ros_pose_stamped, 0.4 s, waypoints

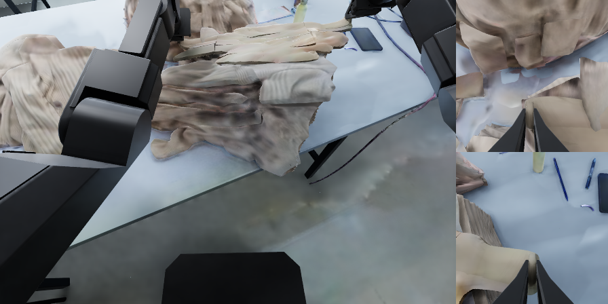R 822 -320 228, 60 7 -80, 12 -99 0, 9. L 830 163 163, 61 0 -80, -1 -100 0, 9. Base. Camera 220 27 507, 51 -1 -86, -2 -100 0
right_pose: {position: {x: 0.8216, y: -0.3201, z: 0.2276}, orientation: {x: -0.947, y: -0.055, z: -0.316, w: 0.019}}
right_gripper: {position: 0.0087}
left_pose: {position: {x: 0.8296, y: 0.1631, z: 0.1633}, orientation: {x: 0.948, y: -0.006, z: 0.320, w: 0.000}}
left_gripper: {position: 0.0086}
base: {forward: 0.0000, left: 0.0000, turn_left: 0.000}

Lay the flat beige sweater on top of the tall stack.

right_pose: {position: {x: 0.8214, y: -0.3199, z: 0.2274}, orientation: {x: -0.947, y: -0.056, z: -0.315, w: 0.019}}
right_gripper: {position: 0.0000}
left_pose: {position: {x: 0.8295, y: 0.1608, z: 0.1641}, orientation: {x: 0.947, y: -0.006, z: 0.320, w: 0.002}}
left_gripper: {position: 0.0000}
base: {forward: -0.0002, left: 0.0000, turn_left: 0.000}
